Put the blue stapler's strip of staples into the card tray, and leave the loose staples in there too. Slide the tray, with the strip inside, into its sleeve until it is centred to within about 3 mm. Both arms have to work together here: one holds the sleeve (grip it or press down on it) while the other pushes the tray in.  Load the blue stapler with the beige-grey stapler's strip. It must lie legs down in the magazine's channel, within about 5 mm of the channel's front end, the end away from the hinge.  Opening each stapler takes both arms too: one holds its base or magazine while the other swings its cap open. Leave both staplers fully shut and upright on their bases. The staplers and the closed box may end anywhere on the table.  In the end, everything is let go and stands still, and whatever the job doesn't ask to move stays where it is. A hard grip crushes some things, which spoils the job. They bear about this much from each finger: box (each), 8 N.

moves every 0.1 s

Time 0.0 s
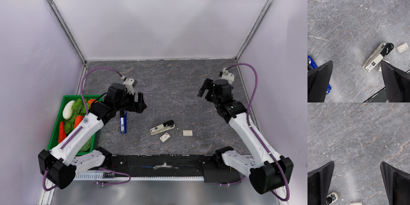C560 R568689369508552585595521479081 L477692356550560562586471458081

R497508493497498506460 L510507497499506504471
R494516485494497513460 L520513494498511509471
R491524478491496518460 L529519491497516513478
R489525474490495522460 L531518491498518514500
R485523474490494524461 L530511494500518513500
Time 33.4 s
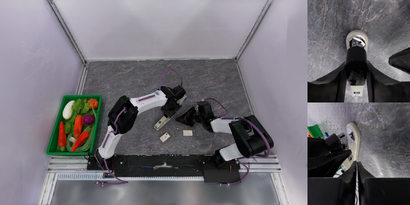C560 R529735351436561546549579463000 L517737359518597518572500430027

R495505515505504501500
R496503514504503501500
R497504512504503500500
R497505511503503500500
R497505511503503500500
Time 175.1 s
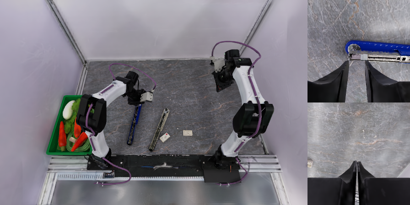C560 R583700380488594531593500537000 L471730376539592507488512401025

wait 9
L499497499
L499494499
L500494502498500501508
L502494506496500501508
L505494510495500500506
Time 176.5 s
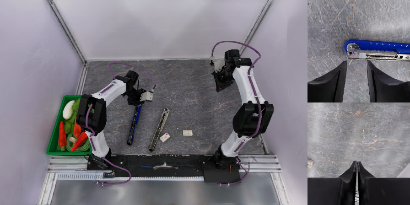C560 R583700380488594531593500537000 L472728377539592505488511401032

L506498513494501500500
L504510505492501501500
L502516498491501501500
L502513496493501501500
L503508498496501500500
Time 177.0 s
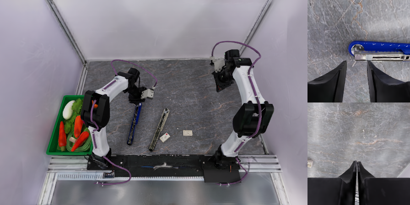C560 R583700380488594531593500537000 L472731379537593500488505401032

L503507500497501500500
L504508501497500499500
L503511500496500500500
L503513500496500500500
L503511500496500500500
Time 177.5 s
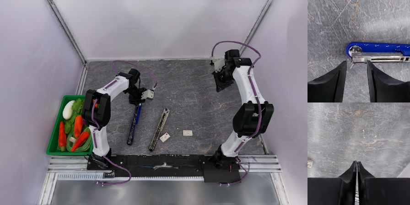C560 R583700380488594531593500537000 L472733378536593498488503401032

L503507501
L504505501
L504504501
L504504503
L504504505
L504504506
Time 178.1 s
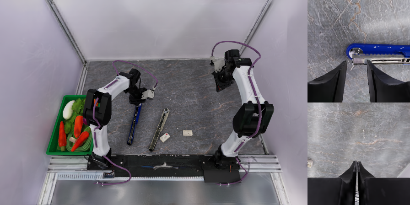C560 R583700380488594531593500537000 L472734379536593497488501401032

L503503506
L503502507
L503503507
L502503505
L502503503
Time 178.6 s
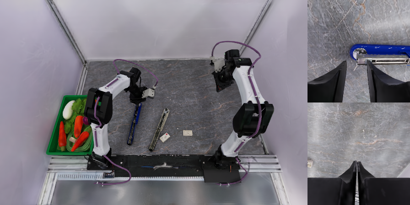C560 R583700380488594531593500537000 L473734380536593496488501401032

L502503502
L501503502
L501500502
L501496502
L501486501
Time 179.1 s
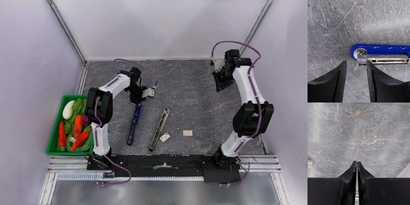C560 R583700380488594531593500537000 L473733381537593496488500401032

L501477501
L501481499
L500486498
L499494491504501499493
L499496487509501498493
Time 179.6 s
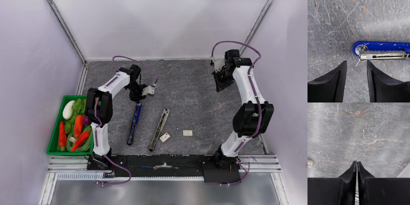C560 R583700380488594531593500537000 L473729382536593495488500401031

L499496485513501497494
L502491490516501496500
L505488500518500495500
L505493505514500497500
L505500505509500499500
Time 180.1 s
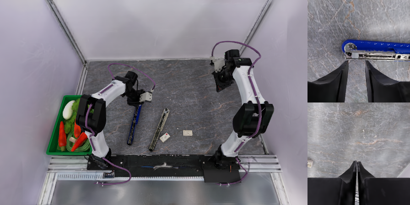C560 R583700380488594531593500537000 L471730375540592504488510401026

L504503505505500500500
L503505503503500501500
L502505500
L501505499
L501505499
L501505498
L501505498
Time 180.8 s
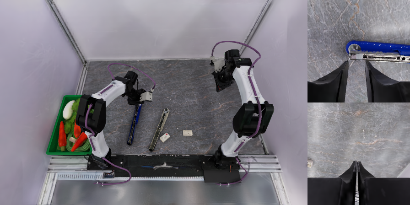C560 R583700380488594531593500537000 L472730376541591507488512401026

L501505498
L501504499
hold
hold
hold
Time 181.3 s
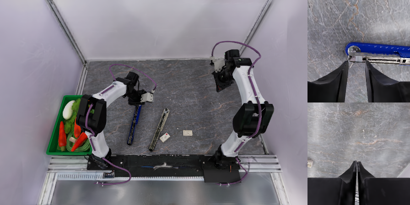C560 R583700380488594531593500537000 L472731376540592507488513402026

hold
hold
hold
L499503498499500500500
L499506498498500501500
L499507498
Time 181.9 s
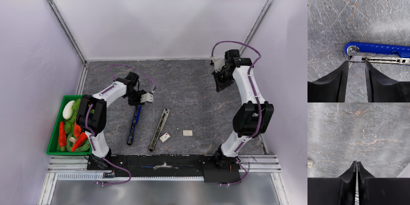C560 R583700380488594531593500537000 L472732376539592507488513402026

L499509498497500501500
L499511498497500501500
L499511498497500501500
L500508498
L499506498
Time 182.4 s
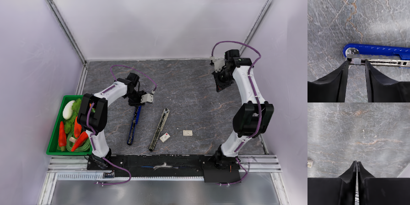C560 R583700380488594531593500537000 L472734376538592506488511401026

L499505497497500501488
L499505497498500501488
L499504498498500501491
L499503498
L499502498
L499502498
L500501498
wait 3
L500500499499500500493
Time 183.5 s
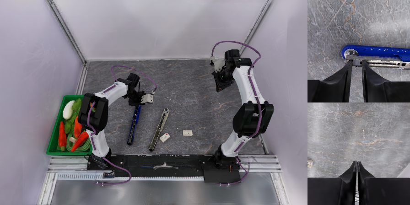C560 R583700380488594531593500537000 L472735376538592505488510401014

L500500499499500500493
L500500500500500500495
hold
L500499502
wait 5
L500497500
L500494500
L500492500
L500490500
L500488501
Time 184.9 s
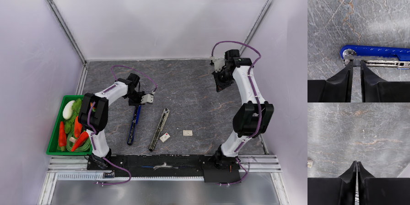C560 R583700380488594531593500537000 L471735375537593504488509401010

L500486501500500500500
L500483501
L501480502
L501474502
L500500500500500500500
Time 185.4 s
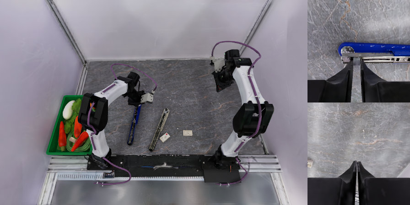C560 R583700380488594531593500537000 L471732374536593501488506401010

L500500500
L500503499
hold
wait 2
L507491497500496499500
L514480494500491499500
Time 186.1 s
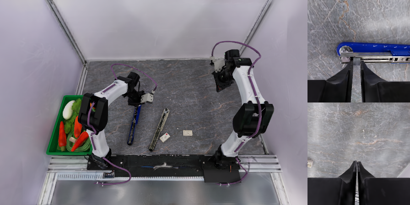C560 R583700380488594531593500537000 L471732373536593500489504401010

L525479489501485498500
L533480486501480498500
L538480485503475496500
L538484485503472496500
L537488486502469496500
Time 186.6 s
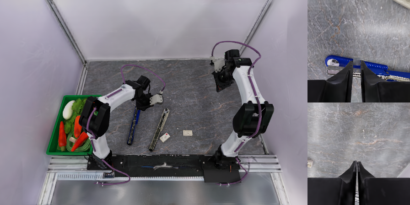C560 R583700380488594531593500537000 L482730366535594504507502400010

L538488489503468495500
L539488490504468495500
L540487490504468495500
L540486490504467494500
L541486491504467494500
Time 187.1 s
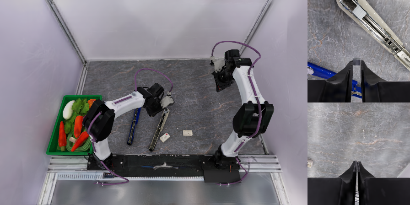C560 R583700380488594531593500537000 L497730356531594514540500409010

L541486492504467494500
L542487493504467494500
L545487495504467493500
L546489496504467493500
L545489495504467494500
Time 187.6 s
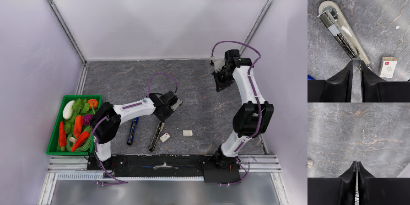C560 R583700380488594531593500537000 L510730349527594523565500424010

L545489494504467494500
L543489492503467495500
L540490490503467496500
L538491489502467496500
L536492488502467497500
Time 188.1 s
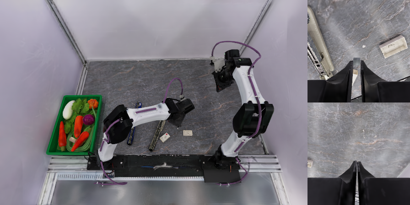C560 R583700380488594531593500537000 L527729342521592532586497450010

L534492488502468497500
L532492489502469498500
L520492495502476499500
L515493496502479499500
L511494497503481500500
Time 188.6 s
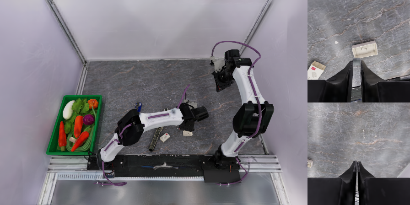C560 R583700380488594531593500537000 L539729335513593535597495478010

L511493500503484500500
L510498502504487500500
L506502500503490501500
L504503502503492501500
L505502503504493501500
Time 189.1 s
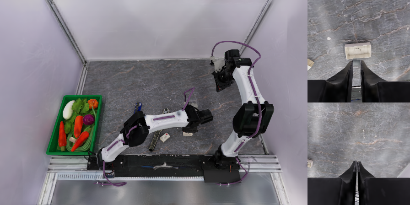C560 R583700380488594531593500537000 L542732333507593536600496491010

L505501504504494500500
L506499504504495500500
L506499504504495500500
L506498505504496500500
L504497505504497500500
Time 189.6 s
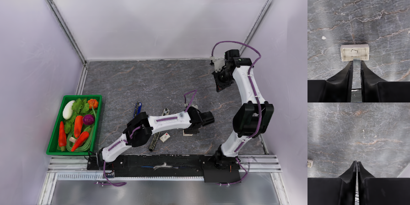C560 R583700380488594531593500537000 L544735332505593536600496496010

L502494505504498500500
L502492506504499500500
L503491506505499500500
L503492506505499500500
L502493506504499500500
